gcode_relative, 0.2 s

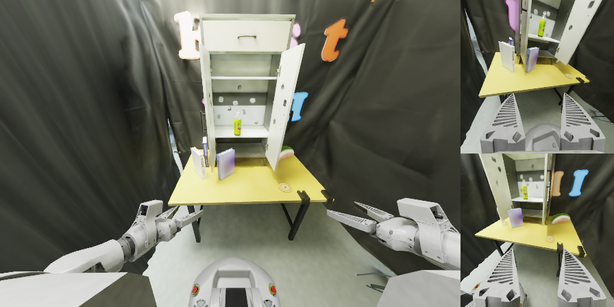R 194 -400 343, 84 22 -49, 25 -97 1, 119. L 242 205 269, 79 -36 -49, -30 -93 20, 119. Base. Camera -115 24 765, 86 0 -51, 0 -100 0

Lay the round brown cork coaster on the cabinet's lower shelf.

T1 G91 G1 X0.0 Y0.0 Z0.0 A0.0 B0.0 C0.0 S118.9
M100 (base) 9.2 -4.3 -0.2
